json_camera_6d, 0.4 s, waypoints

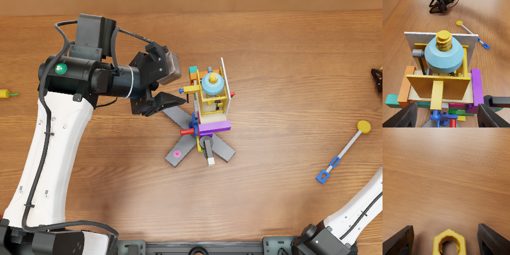R 600 -181 1017, -27 -61 74, 95 -28 11, 59. L -29 -78 649, 82 4 57, 18 93 -33, 54. Camera 913, 0 -34 -94
{"right": {"position": [0.600, -0.181, 1.017], "rotation": [-0.136, -0.738, -0.661, 0.954, -0.278, 0.115], "gripper": 0.059}, "left": {"position": [-0.029, -0.078, 0.649], "rotation": [0.540, -0.378, -0.752, 0.185, 0.925, -0.332], "gripper": 0.054}}

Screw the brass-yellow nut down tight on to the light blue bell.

{"right": {"position": [0.604, -0.180, 1.018], "rotation": [-0.135, -0.747, -0.651, 0.959, -0.263, 0.103], "gripper": 0.058}, "left": {"position": [-0.029, -0.078, 0.649], "rotation": [0.540, -0.378, -0.752, 0.185, 0.925, -0.332], "gripper": 0.053}}
